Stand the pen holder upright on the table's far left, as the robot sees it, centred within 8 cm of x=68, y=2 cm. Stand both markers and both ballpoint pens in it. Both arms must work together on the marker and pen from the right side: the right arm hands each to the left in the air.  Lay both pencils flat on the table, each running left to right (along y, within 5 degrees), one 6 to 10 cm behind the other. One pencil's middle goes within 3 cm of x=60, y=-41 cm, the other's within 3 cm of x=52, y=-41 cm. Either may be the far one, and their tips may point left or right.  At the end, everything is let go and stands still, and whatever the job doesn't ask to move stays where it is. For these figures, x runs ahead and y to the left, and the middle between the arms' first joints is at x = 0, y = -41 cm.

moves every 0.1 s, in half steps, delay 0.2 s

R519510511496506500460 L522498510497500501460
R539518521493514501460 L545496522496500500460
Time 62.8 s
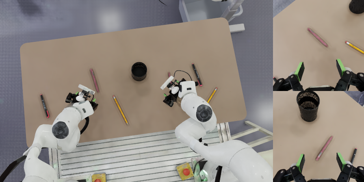C581 R542845312474586544565483574080e610735200 L436845301512585551592509463080e407736173

R552524531491518500460 L561494534494500499462
R550524530488518500462 L559494534493498501472
R551524528488518500471 L556494531493498501481
R552522531488518500479 L558492532493498501490
R550526530489516499487 L557494533493500501500
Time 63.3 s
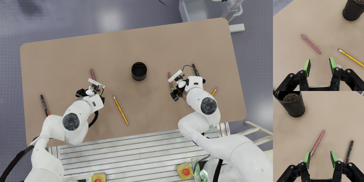C581 R553851317479589540575488565048e609735204 L449844307512587547592507462045e410736180

R550524530488516500500 L559494534493500501500
R550524530490518501500 L560492533494498499500
R547522526491516500500 L558494532494498499500
R539520524491514500500 L558494532493500501500
R538518523491514500500 L560494533493500501500
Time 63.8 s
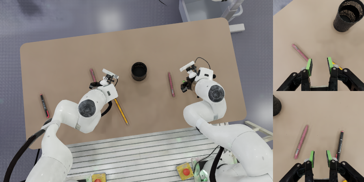C581 R567857325485593534585494553031e607735212 L464843315513590542593504463039e414738191

R534514521491512500500 L559494534493500501500
R531514519493510501500 L557496533493500501500
R525512516495510502500 L551496535494498499500
R524514515496510500500 L547496535496498500500
R523512513496508500500 L537500532496500500500
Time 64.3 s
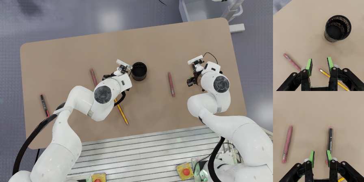C581 R576862330488595529590498543031e606736218 L480842323513592536593502462039e418742203

R522508514496506500500 L533500532
R519508511496506500500 L527500531497500501500
R515508510496506500500 L523502529
R508506507 L514500517
R508502507497502501500 L509502516
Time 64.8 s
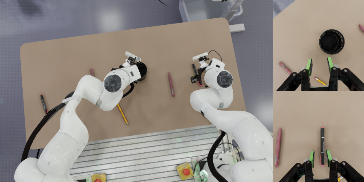C581 R582864333490596526593499537031e606737222 L489842330513594533593500462039e422747212

R511504506497504501500 L508502518497498501500
R511504506 L508502518
R504502505 L507502516
L505500512
L506500515
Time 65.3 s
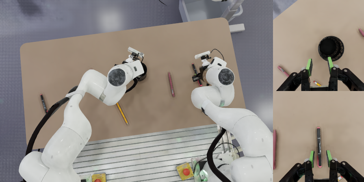C581 R584865334491597524594500534031e606737224 L492843335513594531593500463039e424750217

L503502511
L503502511
L502500513
L504502514
L502500508
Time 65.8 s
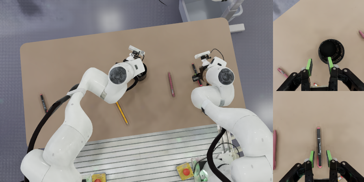C581 R584865334491597524594500534031e606737224 L493844337513594531593500463039e424751219

hold
hold
hold
hold
R498514499 L501512503
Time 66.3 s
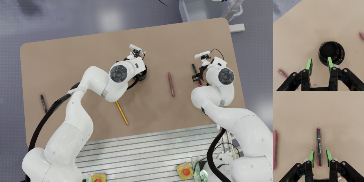C581 R584865334491597524594500534031e606738225 L493844338513594531593500463039e425752220

R496526498500502500500 L502526505
R497532501 L502534508
R497526501501504498500 L502530508
R497520501 L501522507
R497520501 L503520506
R499514502502502501468 L502522508
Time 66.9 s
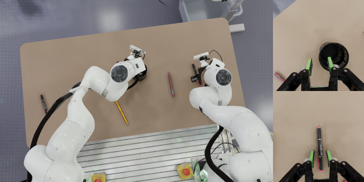C581 R583871334491597524594500533031e604739228 L493850339512594531593500463039e426754222

R502506501502502501468 L504520509
R500500500502500501471 L502516508
R501500498500500500480 L503514506
R496470498500500500488 L502508505501500498460
R492440498500500500490 L503502504501500498460
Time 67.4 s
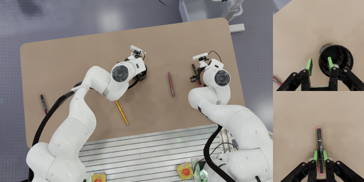C581 R583873334491597524595500532011e604739229 L494855341512594531593500463039e427756225

R495444497500500500490 L501498503500500500463
R482458495498500499490 L502498501500500500472
R472468496 L502498501500500500482
R466460495 L500500500500500500491
R489476496 L497486501500500500493
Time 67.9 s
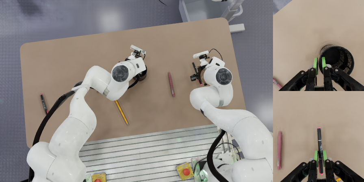C581 R580862333491597524595501532010e606737222 L494855341513594532593500463007e427757225

L496472500500500500493
R504506502 L496466500500500500493
L499480497
L496492498
L493490501
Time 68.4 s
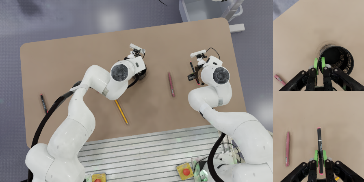C581 R577858333491597524595501532010e606736220 L493851341512594532593501463006e426755224

L491484500
L492484498
L493486496
L492488498
L495490497
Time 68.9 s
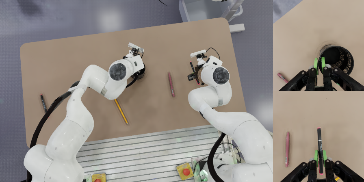C581 R577858333491597524595500532010e606736220 L491848342512594532593501463006e426754223

L499494497
hold
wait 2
R480494496500494500490 L479498497498496499493
R458488493500490500490 L457498499500492500493
R438480489500486500490 L436498501500490500493
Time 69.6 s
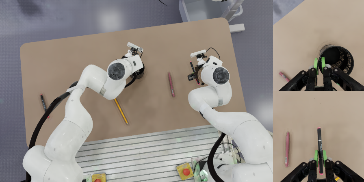C581 R577858333491597524594500533010e606736220 L490847342512594532593500464006e425753222

R437476486500484500490 L436500499501488498493
R437476486500482500490 L435500498501488498493
R437478486499482502490 L434498500502488501493
R434478487497482501490 L435498498500488500493
R434478487497482501490 L436500501500488500493
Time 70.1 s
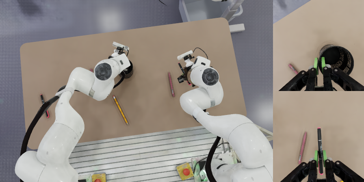C581 R561853331488596524589499546010e605736218 L473847342509594533596500473006e420750218

R434478487500484500490 L434500500500488500493
R434480487499482502490 L434500500502488501493
R434480487497482501490 L436498499501486498493
R435478489497482501490 L436500501501486498493
R435480489500482500490 L433498502500488500493
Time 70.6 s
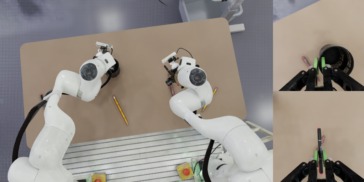C581 R544848327485596521580500560010e602736218 L455846342505594533599500485006e416747215

R434482487500482500490 L436498501502488501493
R434480487497482501490 L436498499500488500493
R433478489497482501490 L436500499500488500493
R433478489497482501490 L434498500500488500493
R433480486498482499490 L434498500500488500493
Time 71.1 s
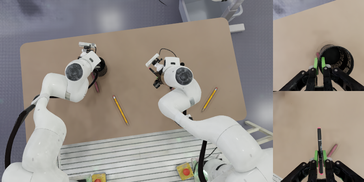C581 R526842324481597518569499573010e599737220 L437846342501594534600500497006e413745212

R434478487498482499490 L436498501503486499493
R435478489500482500490 L436500501503486499493
R435478489499482502490 L436500501500488500493
R436480488497482501490 L434498500500488500493
R438480489498482499490 L435498503500488500493
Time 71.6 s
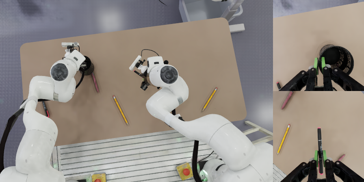C581 R509837321479596515556499583010e594739223 L419846343497594534600500510006e410745211

R438480489498484499490 L436498501500488500493
R445482488498486499490 L436498501500488500493
R453484490498486499490 L436498501500488500493
R461484492500488500490 L436498504500488500493
R461486492500490500490 L436500504500488500493
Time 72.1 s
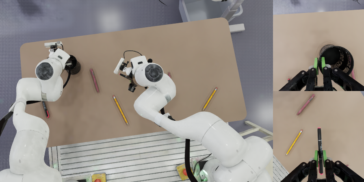C581 R493832319477597511543500590010e589741227 L401846343493594533598500521006e407745211

R465488492500490500490 L443502505500488500493
R467490493498490499490 L448502503500490500493
R473490495498492499490 L454504505500490500493
R476490494498494499490 L457506504500492500493
R479492493500494500490 L463512505500494500493
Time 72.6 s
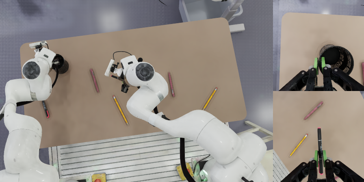C581 R484829317476597509535500594010e586743230 L386846343489594532595500532006e404745212

R479494493500494500490 L468514505500494500493
R489496496 L482508504
R490494497498496499490 L488510505502496501493
R489494496 L489512503
R489494496500496500490 L487514502
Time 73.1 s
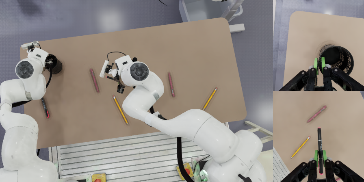C581 R480828317476597508531500595010e584745232 L377849343488594531593500537006e402747214

R495498497 L492512502
L496510503500498500493
L496514503
L496510503
L498508504
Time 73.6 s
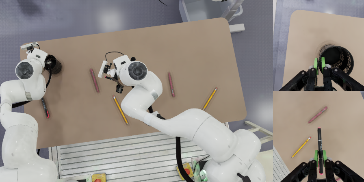C581 R478827316476597508530500596010e583745232 L375853343487594531592500538006e402747215

L496510503
L496512503
L496508503502498501525
L500502500500498500525
L500502500500500500524
